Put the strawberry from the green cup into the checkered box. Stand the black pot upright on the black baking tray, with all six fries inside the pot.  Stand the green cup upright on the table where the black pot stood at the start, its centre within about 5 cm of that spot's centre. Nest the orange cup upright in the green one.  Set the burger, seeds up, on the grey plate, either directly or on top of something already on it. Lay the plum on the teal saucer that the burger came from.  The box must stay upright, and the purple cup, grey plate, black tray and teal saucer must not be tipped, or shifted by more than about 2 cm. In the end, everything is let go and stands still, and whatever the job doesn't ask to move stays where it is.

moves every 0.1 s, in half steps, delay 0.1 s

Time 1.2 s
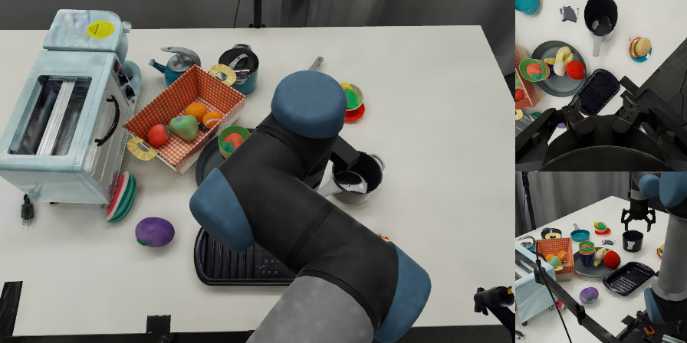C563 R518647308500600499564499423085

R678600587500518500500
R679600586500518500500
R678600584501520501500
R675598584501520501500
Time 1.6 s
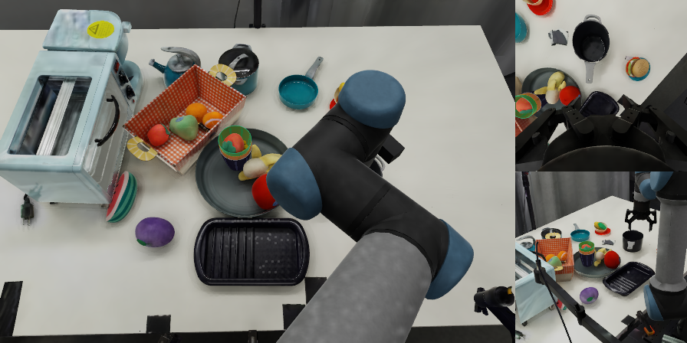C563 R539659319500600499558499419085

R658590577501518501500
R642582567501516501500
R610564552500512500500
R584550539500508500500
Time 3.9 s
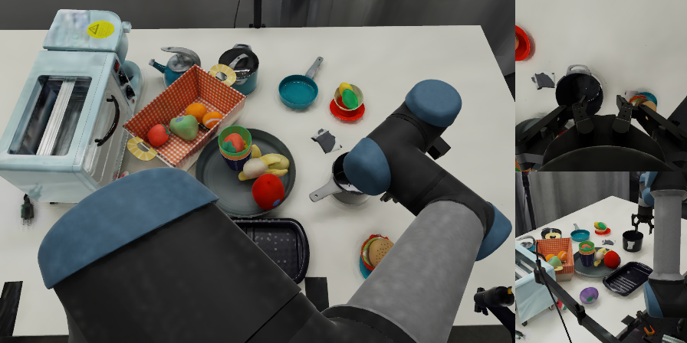C563 R567679332500600500549500413053

R499558499499500501494
R497550497500500500495
R497536497500500500460
R497524497500500500460
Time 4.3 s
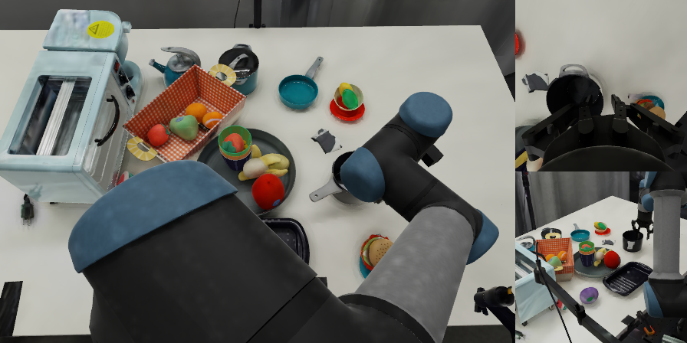C563 R567686333500600500549500413040

R497516497500500500460
R497510497500500500460
R497506497500500500471
R497506497499500501485
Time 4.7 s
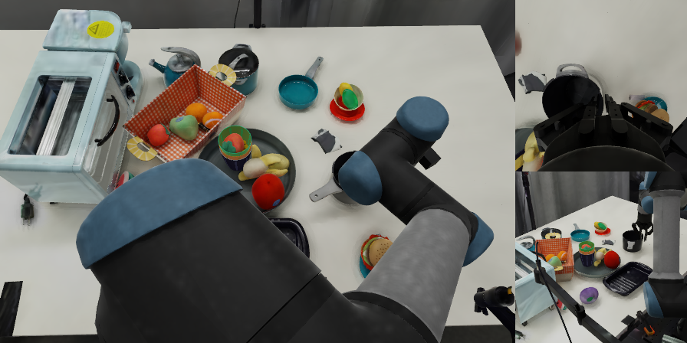C563 R567688333500600500549500413009

R497500497
R497500497
R497500497
R497500497
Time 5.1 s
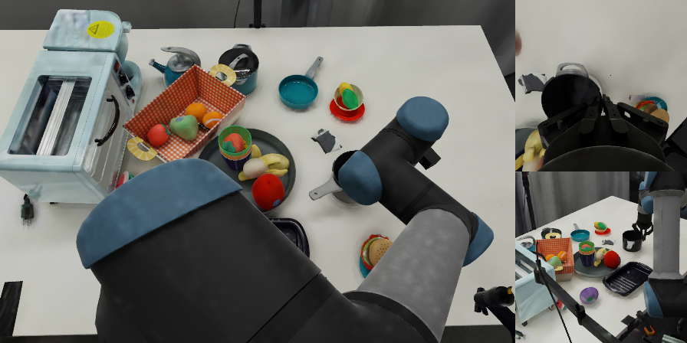C563 R567688332500600500549500413004

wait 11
R499484499
R499468499
R496422496
R494380495
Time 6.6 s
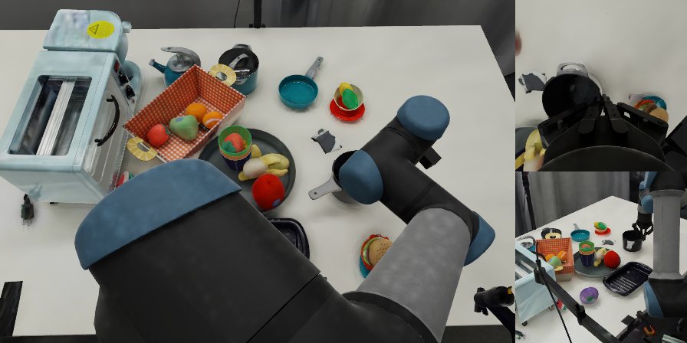C563 R567687332500600499549500413004

R472356477
R452346461
R413376429
R381408405
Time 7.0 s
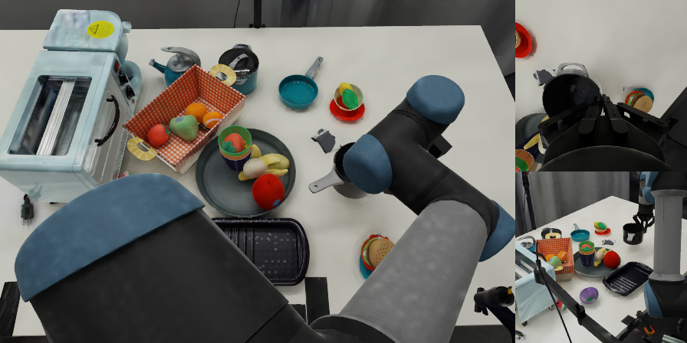C563 R564672330499600499549500413004

R355444383
R339468371
R329484364
R326492362
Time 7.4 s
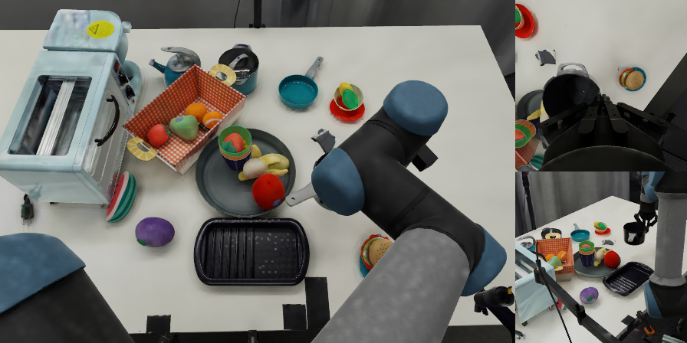C563 R549664317499600499549500413004

R326498362
R326502362
R345526376
R364548391
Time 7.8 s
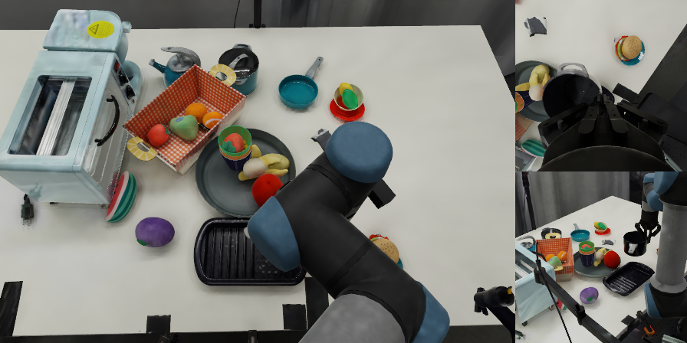C563 R528663301499600499549500413004

R402580424
R436606449
R463602472
R480594487
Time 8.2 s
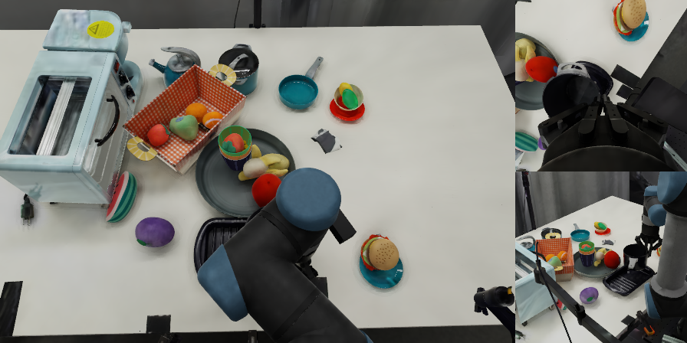C563 R516672290500600499549500413004

R488576492
R493562496
R494548497
R496538499
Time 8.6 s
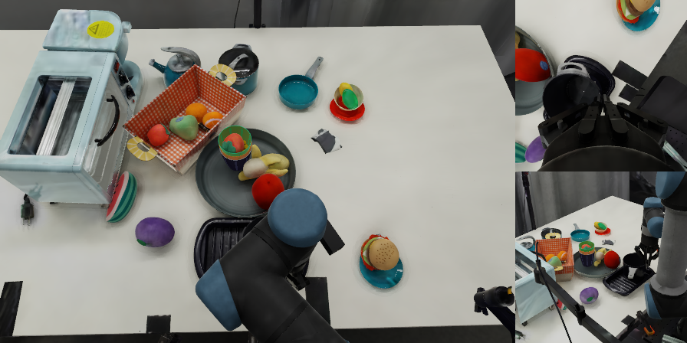C563 R514682289500600499549500413004

R496526499
R497516500
R497510500
R497506500
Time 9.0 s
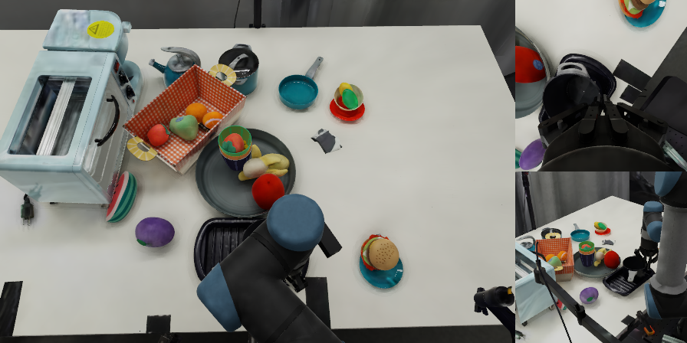C563 R514685289500600499549500413004

hold
hold
hold
hold
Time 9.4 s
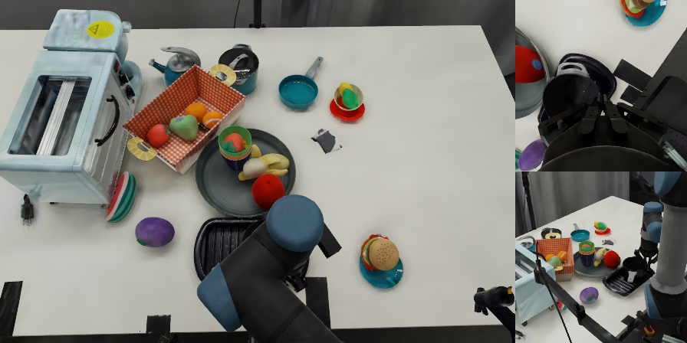C563 R514686289500600499549500413004

hold
R500498500500500500526
R500498500501500499526
R500498500501500499526
R500498500500500500526
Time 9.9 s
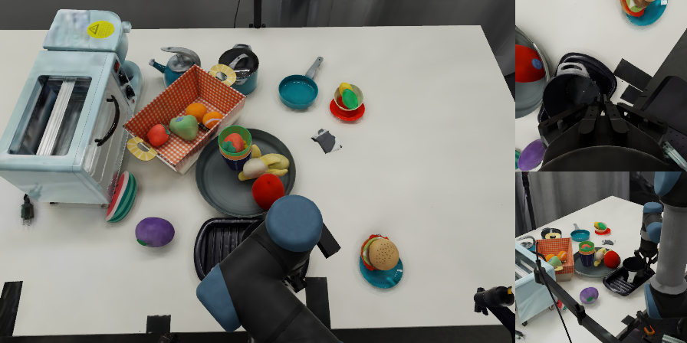C563 R514686289500600499549500413008

R500498500500500500517
hold
hold
hold
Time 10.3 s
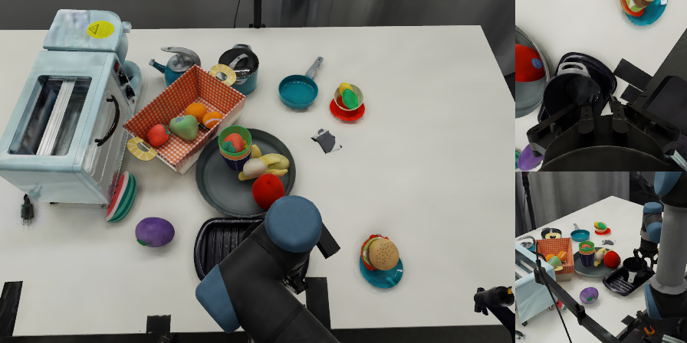C563 R513686289500600500549500413029

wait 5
R501482501
R500464500
R498422509
R495386517
R485384543504470498540
R476394568507438498540
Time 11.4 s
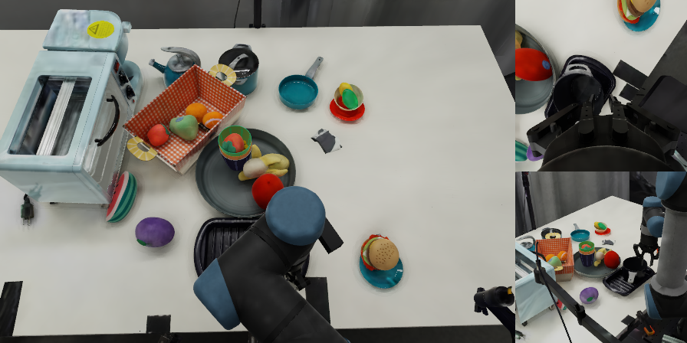C563 R513678290500600500550500413029

R466418596511408497540
R456440619511386497540
R452456635513376495540
R447466644513370495530
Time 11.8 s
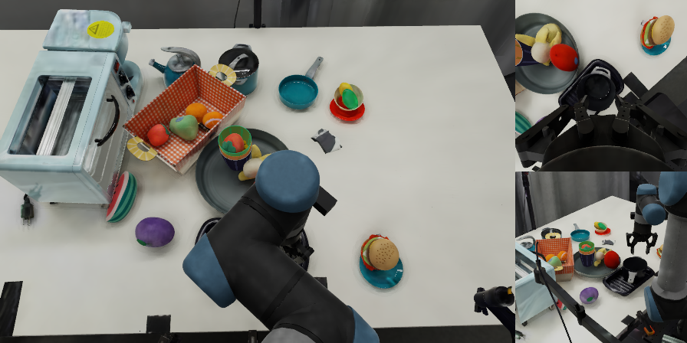C563 R510667300501600503575502433061

R446472648513368495516
R444474652513366495515
R444480652514366497507
R444484652514366497500
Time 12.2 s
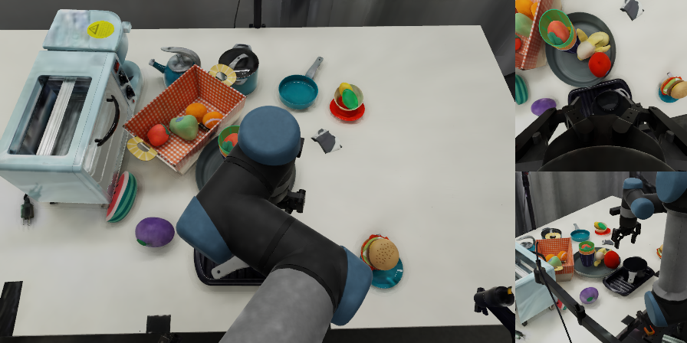C563 R504663317499600509598502482084

R440496663515394498500
R437506673515422498500
R439516670516452501500
R440524663514474502500
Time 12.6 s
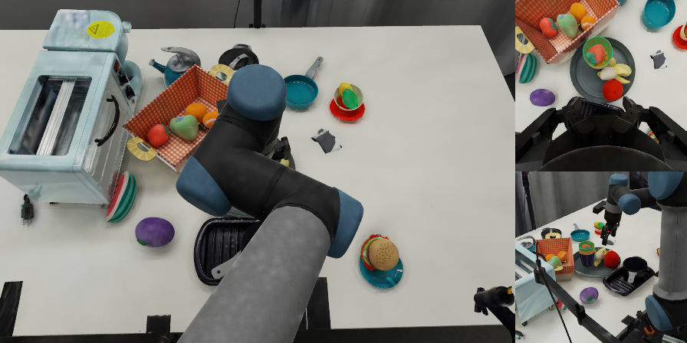C563 R497661337495599514596501528084

R452524632510486504500
R462524604509494502500
R473518568506496503500
R485514540
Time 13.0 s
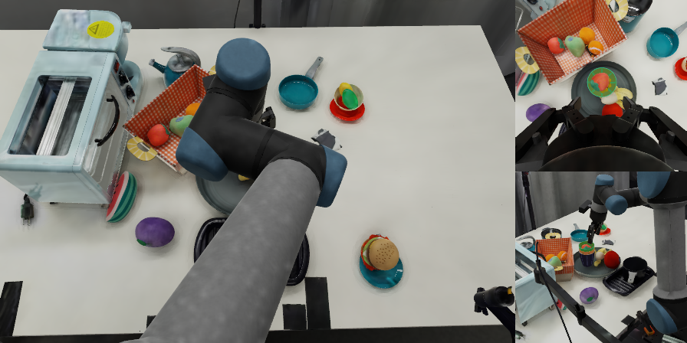C563 R492663353493598518593500536084

R491510522
R495506512
R497506506
R497504503
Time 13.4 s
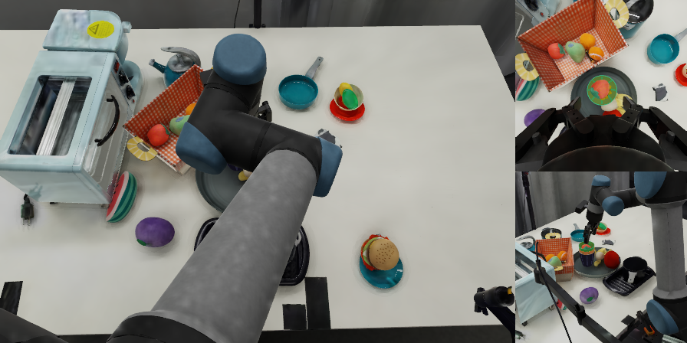C563 R490664357493598519593500537084

R499504501
hold
hold
hold
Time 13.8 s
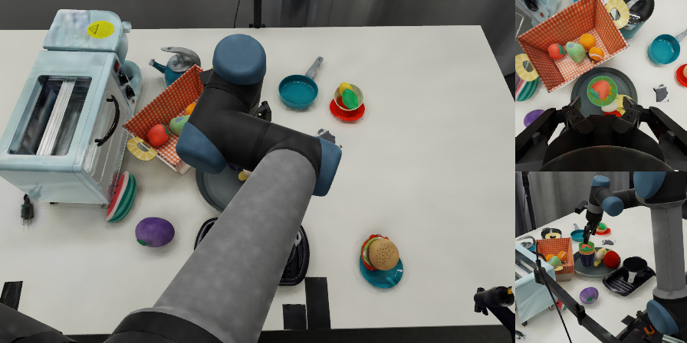C563 R490665357492598519593500537084

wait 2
R499504501492500500460
R497508506485500502460
R495514512475500504460
R493518513468498506490
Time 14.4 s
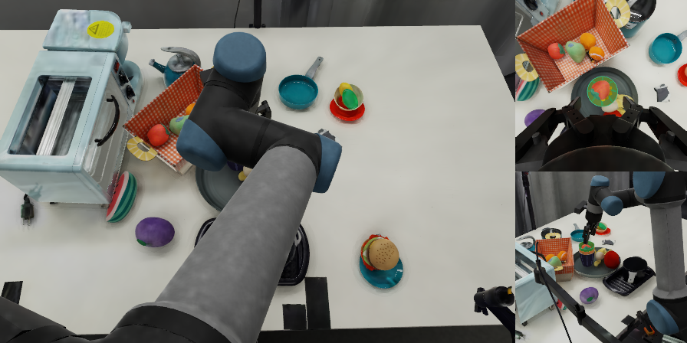C563 R490665358492598517593501537079

R492520514465498506468
R492522514462498506482
R493530513469498504500
R495536509478498504500
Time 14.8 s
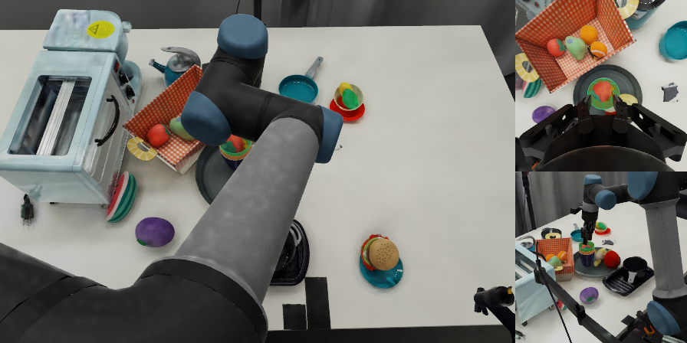C563 R489668359490599503593509537043

R497536506486500501500
R499536501492500500500
R500532500
R500528500
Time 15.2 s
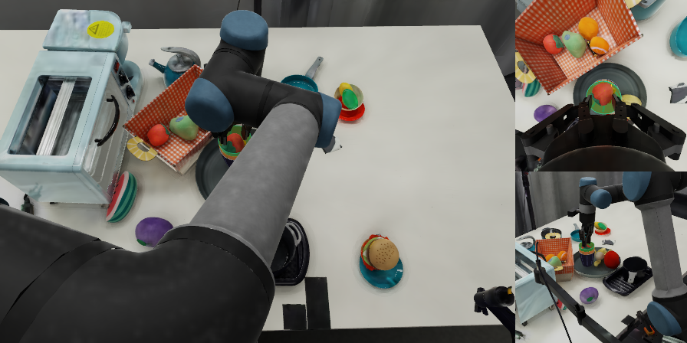C563 R488672360489599496592512536041

R500520500
R500514500
R500516497500500500494
R500518497500500500494
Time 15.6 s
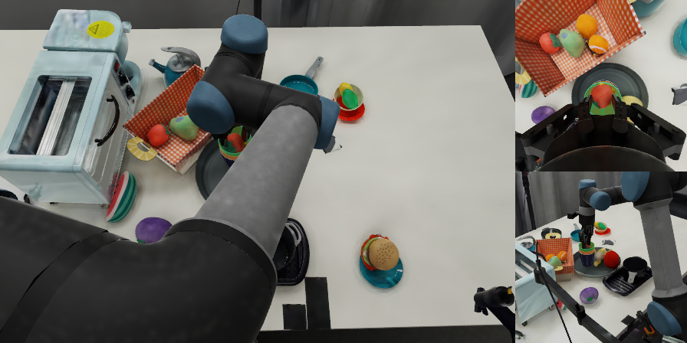C563 R488674361489599495592512536041

R500516497500500500494
R500512497
R500512497500500500492
R500512497500500500494
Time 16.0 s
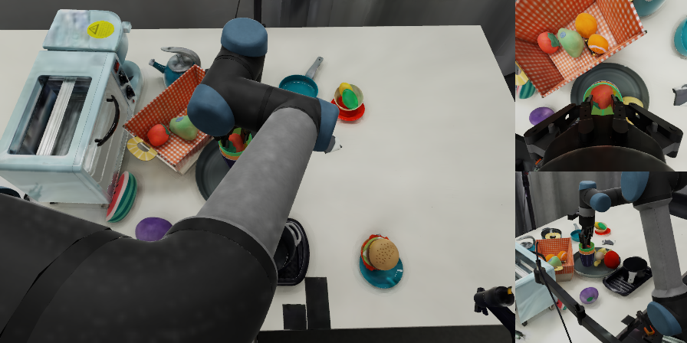C563 R488676361489599496592512536035

R500510497500500500494
R500508497499500501494
R500504497
R500504497
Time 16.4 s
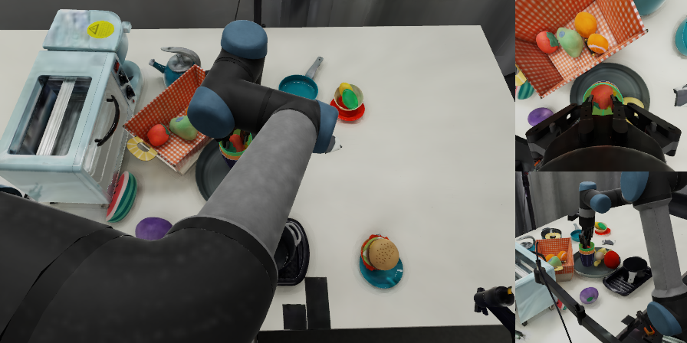C563 R488676361489599496592512536032

R500502497
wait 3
R500490497
R501480499
R501458499
R501438499
R503434500
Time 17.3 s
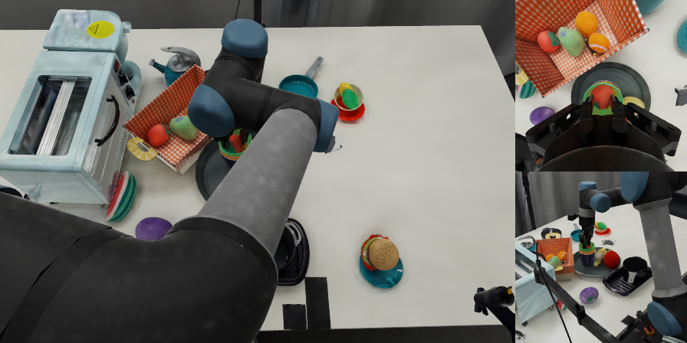C563 R488675360488599495592513536032

R503438500
R501452501
R501466501
R501476501
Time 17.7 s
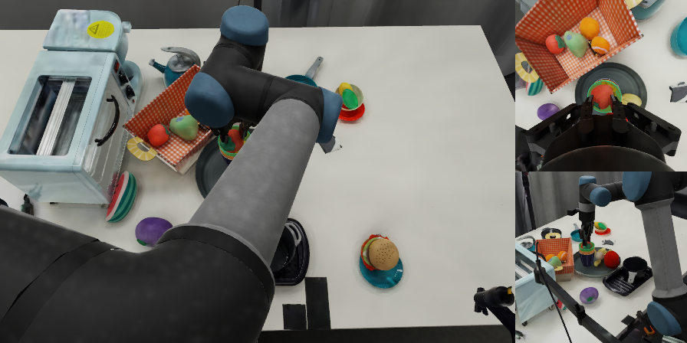C563 R488669360488599495592513536032

R501484501
R503486503
R503488503
R501492501
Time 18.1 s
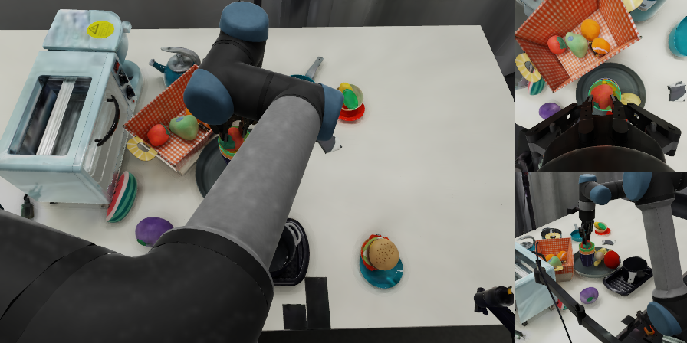C563 R488668360488599495592513536032

R501496501
hold
hold
hold
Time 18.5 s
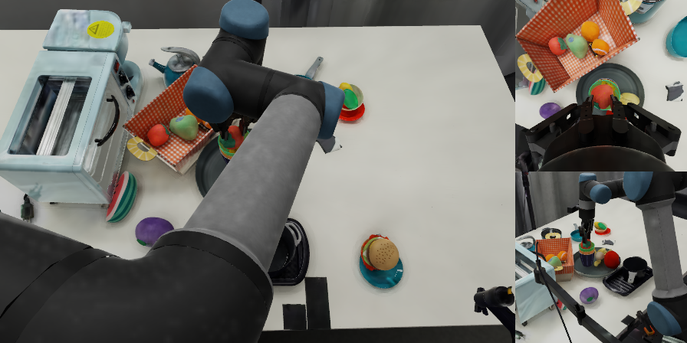C563 R488667360488599495592513536032

hold
R500484500
R500466500
R489444500500508497500
R476426502500516497500
R442438510500542494500
R412458517500566492500
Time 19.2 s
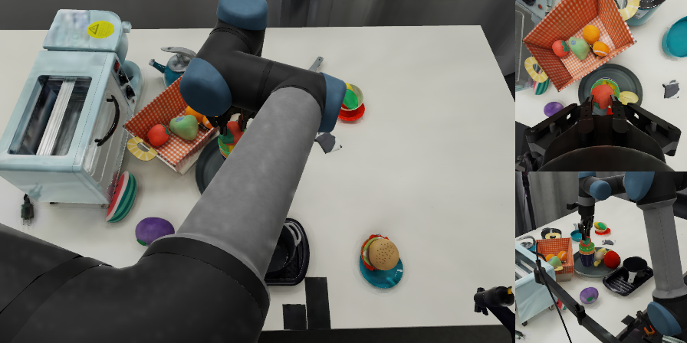C563 R487661361489599496594512533032

R383480521498588490500
R367496524498600487500
R355504525498608487500
R350510525497612486500
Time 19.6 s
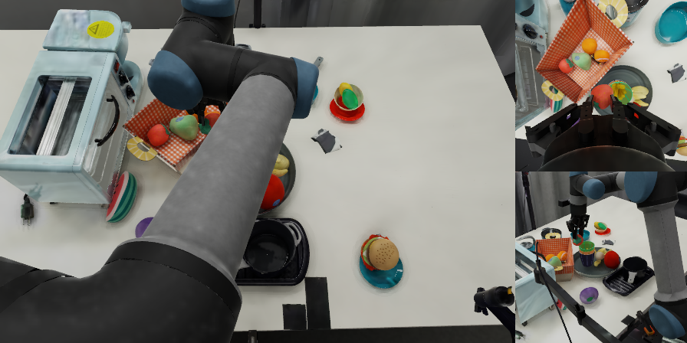C563 R475657363492600498600508502031

R355524525497614486500
R362534523497614486500
R388574519498590490500
R407610515500564492500
